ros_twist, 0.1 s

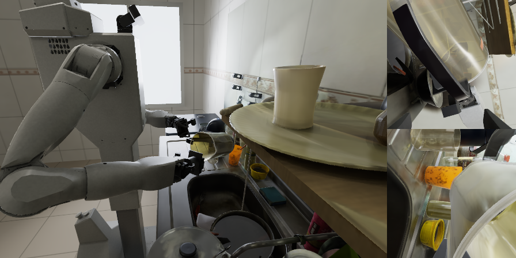R 414 -167 335, 58 77 -27, 19 20 96, 6. L 368 59 396, 37 -93 -3, -19 -10 98, 60. Camera 260 -955 784, 13 93 -34, 99 -14 0

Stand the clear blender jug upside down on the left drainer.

right_twist: {linear: {x: 0.003, y: 0.004, z: 0.000}, angular: {x: 0.08, y: -0.16, z: 0.13}}
right_gripper: {position: 0.000}
left_twist: {linear: {x: -0.018, y: -0.042, z: -0.003}, angular: {x: -0.26, y: 0.14, z: -0.13}}
left_gripper: {position: 0.059}
